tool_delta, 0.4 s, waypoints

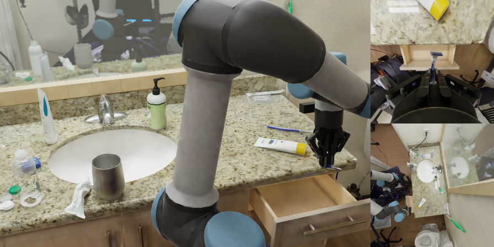R 399 658 958, 5 98 -21, 96 1 27, 12. Camera 733, 0 49 87, 100 0 0

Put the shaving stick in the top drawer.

R516516596499499499489
